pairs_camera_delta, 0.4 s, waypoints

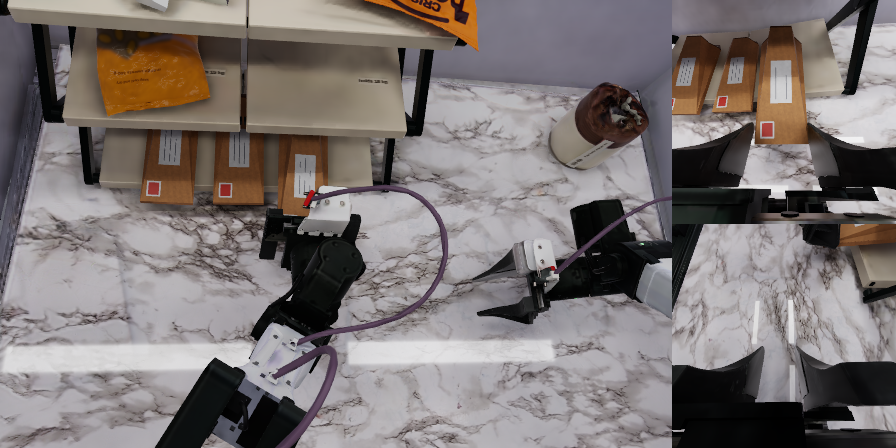R 226 107 846, -95 15 27, -6 -94 33, 48. L -49 -4 849, -9 -76 65, 98 6 20, 80. Camera 858, 15 -35 -92

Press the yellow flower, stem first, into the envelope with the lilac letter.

R: position x=+0 y=+0 z=+1 rotation rx=-0.3 ry=+0.0 rz=+0.0 grip=+1 | L: position x=+7 y=-16 z=-13 rotation rx=+3.6 ry=+2.6 rz=-1.1 grip=-12
